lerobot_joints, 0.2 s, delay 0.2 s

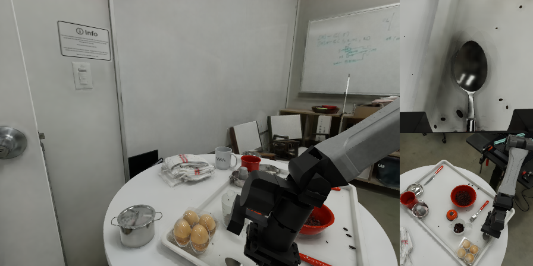R joints 31 146 106 -33 3 9, 422 256 22, 27 11 -96, 38 -93 0, 29. Camera 347 613 424, 61 -75 -25, -77 -64 1
{"j1.pos": 31.3, "j2.pos": 146.5, "j3.pos": 106.3, "j4.pos": -33.3, "j5.pos": 2.6, "j6.pos": 8.6, "grip.pos": 39}

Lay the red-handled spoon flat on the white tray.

{"j1.pos": 31.1, "j2.pos": 146.4, "j3.pos": 105.4, "j4.pos": -32.7, "j5.pos": 3.2, "j6.pos": 9.5, "grip.pos": 40}
